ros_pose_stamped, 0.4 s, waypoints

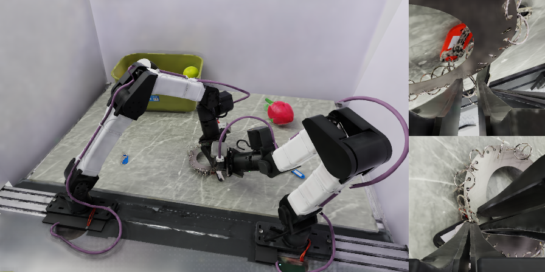R 194 -75 55, 18 88 -44, 85 9 52, 1. L 229 -60 43, -29 -31 -91, -7 -94 34, 14. Camera -452 -143 705, 77 14 -62, 17 -98 0
right_pose: {position: {x: 0.1942, y: -0.0753, z: 0.0546}, orientation: {x: -0.461, y: -0.714, z: -0.491, w: 0.191}}
right_gripper: {position: 0.0012}
left_pose: {position: {x: 0.2290, y: -0.0596, z: 0.0434}, orientation: {x: 0.974, y: -0.059, z: -0.140, w: 0.165}}
left_gripper: {position: 0.0143}

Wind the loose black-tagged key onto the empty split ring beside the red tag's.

right_pose: {position: {x: 0.1955, y: -0.0759, z: 0.0550}, orientation: {x: -0.463, y: -0.712, z: -0.492, w: 0.190}}
right_gripper: {position: 0.0000}
left_pose: {position: {x: 0.2273, y: -0.0585, z: 0.0428}, orientation: {x: 0.974, y: -0.059, z: -0.144, w: 0.167}}
left_gripper: {position: 0.0096}
